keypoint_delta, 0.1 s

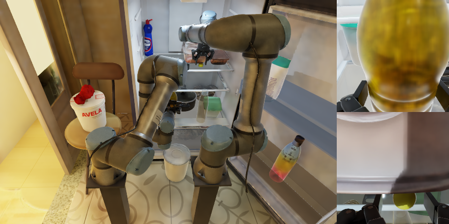R 218 518 1216, -1 97 24, 100 0 3, 57. L 22 760 1077, 6 26 96, 100 0 -6, 88. Camera 878, 1 60 80, 100 -2 0

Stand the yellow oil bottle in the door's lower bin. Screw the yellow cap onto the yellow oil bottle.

R501502501505500500496500499 L500502503500500501500500500
